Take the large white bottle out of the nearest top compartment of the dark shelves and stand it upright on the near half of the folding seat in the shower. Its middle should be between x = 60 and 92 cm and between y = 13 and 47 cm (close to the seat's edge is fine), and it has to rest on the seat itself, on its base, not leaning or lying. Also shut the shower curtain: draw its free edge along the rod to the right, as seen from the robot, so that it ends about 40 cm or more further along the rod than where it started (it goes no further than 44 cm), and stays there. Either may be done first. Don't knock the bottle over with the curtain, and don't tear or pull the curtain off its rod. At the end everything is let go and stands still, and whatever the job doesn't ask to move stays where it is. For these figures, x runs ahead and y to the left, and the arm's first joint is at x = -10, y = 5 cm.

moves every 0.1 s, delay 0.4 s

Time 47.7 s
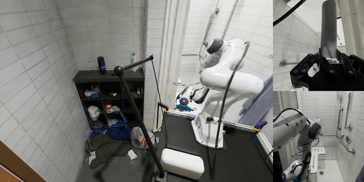C536 R626712508538554575410501545045e640564450

R515515527
R510516532
R504517537500497501490
R501518544501495501490
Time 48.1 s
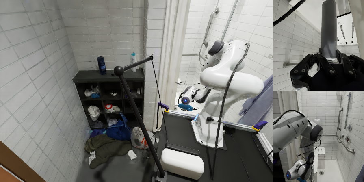C536 R636715513542553573413501549045e643567449

R498516536500495501490
R495516538500494500490e484521508
R492516541500494501490
R493517546500493501490
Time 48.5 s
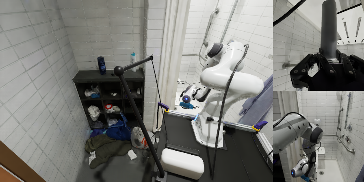C536 R643717523544552574414500551045e643571450

R494516536500494500490
R494516538500494500490
R493517540500493500490
R494519545500493500490
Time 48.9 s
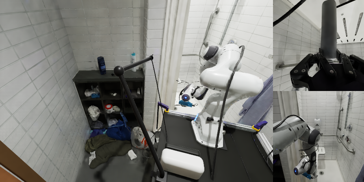C536 R644719535541550576412500548045e638576452

R496517536500494500490
R495519535500494500490
R496521531499494501490
R497520525499495501490
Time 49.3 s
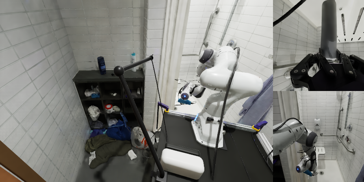C536 R643721547538548579410500544045e633582454

R497523520499496501490
R497526514499497500490
R498527510499497500490
R499524506498497500490
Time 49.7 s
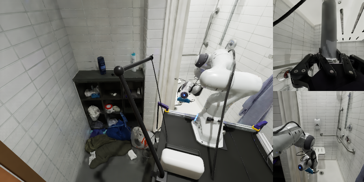C536 R643723556536546581409500540045e629588455

R499523503498497500490
R499520502498498500490
R499519501498498500490
R499516500498498500490
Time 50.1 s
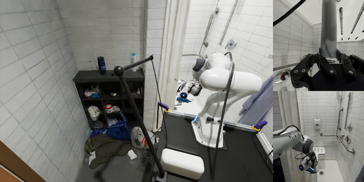C536 R642727562534545582408499539045e626596454

R499517499497498500490
R500517498497498500490
R500517498497498500490
R500515498497498500490
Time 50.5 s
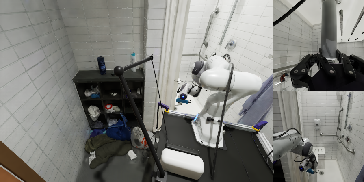C536 R642730563534545583408499538045e625601453

R500513498497498500490
R499511498497498500490
R499509498497498500490
R499509497497498500490
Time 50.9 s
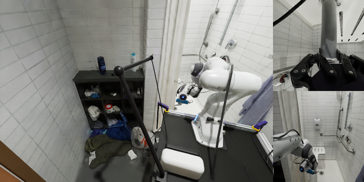C536 R642732563534545582408499538045e624604452

R499509497497498500490
R500508497
R500505498
R500505497
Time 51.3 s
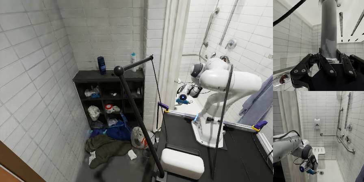C536 R642733563534546582408499538045e624606452

R500505496
R500505496
R500505496
R500505496
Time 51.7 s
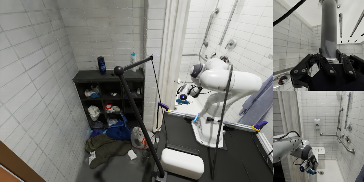C536 R642734563533547582407499537045e624606452

R500505496499500500528
R500505496499500500528
R500505496499500500528
R500503497500500500520
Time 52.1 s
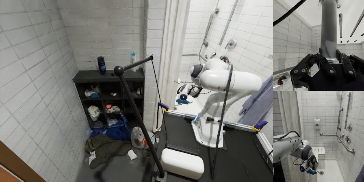C536 R642734563532547582407500537045e624607452

R500500500500500500510
R500497501
R500497502
R500497501
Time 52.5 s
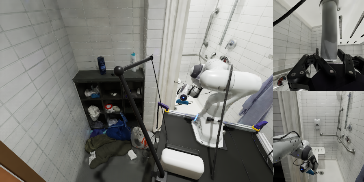C536 R642735562532547582407500536062e624607451

hold
hold
hold
hold
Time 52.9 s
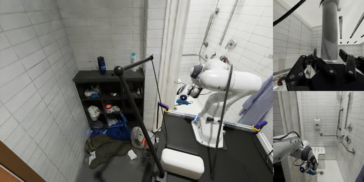C536 R642736562532547582407500537073e624607451

hold
R498495488
R496491475498500501500
R496484463497501502500
R496476455497502503500
R498470451496503503500
R500472459497503503500
R503456462495507505500
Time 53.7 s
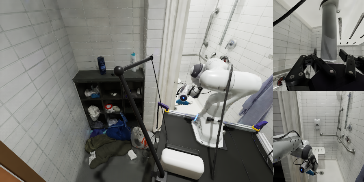C536 R641736560532548581407501536073e624604452

R505441465492511508500
R508426469489516510500e532410490
R510416472486518510500e535406482
R509435476489513507500
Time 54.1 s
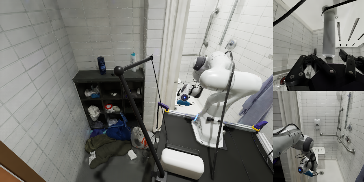C536 R640731550532553579407501537073e627590455

R510436475488512507500
R510438473487514508500
R507432475486514508500e507432475
R505423478486513508500e502428470
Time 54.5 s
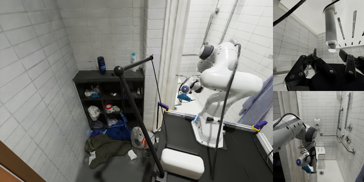C536 R641713545537562569413497549073e633571453

R504418478487510507500
R505417476488508507500
R502418475489505505500
R500419474490503505500
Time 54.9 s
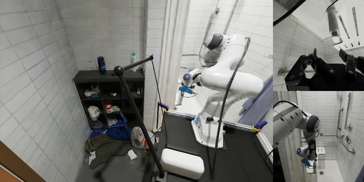C536 R644696541539574555421497561073e637553448

R497421474491500504495
R496421473491497504495
R495422473492495503494
R494423473493493502500
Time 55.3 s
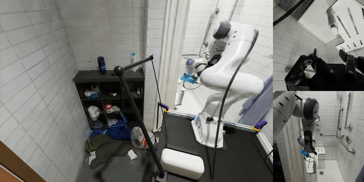C536 R644675539537582545425498566073e636536440

R491423474495490501500
R488424474496488501500
R486425476499485501495
R484426477501482500495
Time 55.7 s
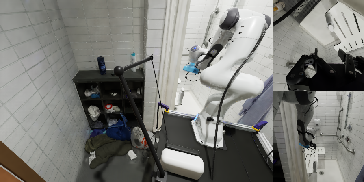C536 R642648536530587539422498563067e633519426

R484432478503481499493
R491453480502486498500
R492461481502487497500
R494472484502490497500
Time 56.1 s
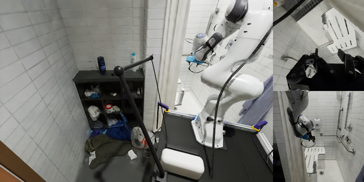C536 R636625534520588542413496550063e626508411

R491470488504488498500
R493474490504491498500
R490469492505488498500
R490474493504491498500
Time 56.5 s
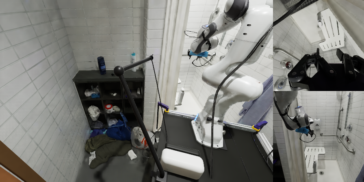C536 R631609531512587548406494534058e616501400

R485469494506487499494
R481465494508483499494
R477461495510480500493
R474459496511478500500
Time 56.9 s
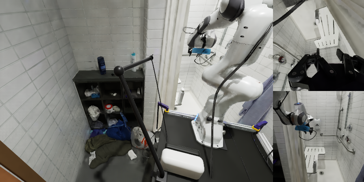C536 R628601530506584554402494521058e607499395

R470460496510477501500
R468460497510475502500
R467459499510475503495
R466457501511474503495
